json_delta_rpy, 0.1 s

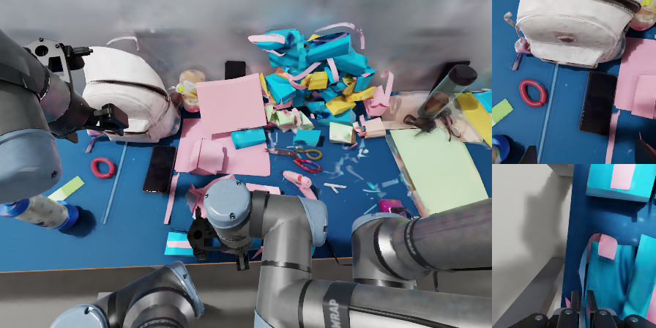R 167 -8 48, -9 -9 -99, 99 9 -10, 10. L 370 285 283, 26 4 -97, 15 -99 0, 88. Camera 69 5 743, 44 -4 -90, -4 -100 3

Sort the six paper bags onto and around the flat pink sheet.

{"right": {"grip": 0.11}}
